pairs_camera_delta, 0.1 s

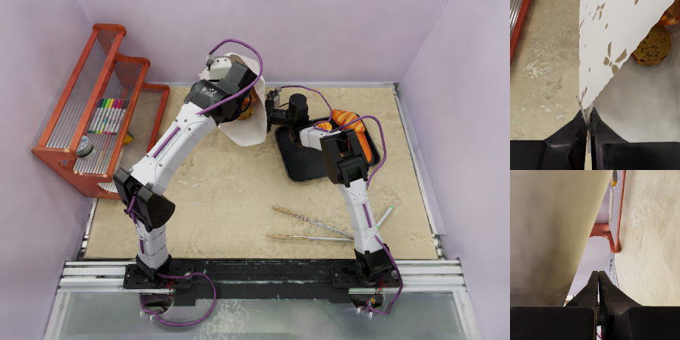R -35 -169 1073, -98 -15 14, 5 49 87, 0. L -103 -161 868, -26 -31 91, 96 -18 21, 4. Camera 977, 0 -47 -88

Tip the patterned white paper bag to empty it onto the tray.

R: position x=+13 y=-1 z=+0 rotation rx=-0.3 ry=+0.2 rz=+0.6 | L: position x=+11 y=+3 z=-4 rotation rx=+1.0 ry=+0.4 rz=+1.3 grip=-4
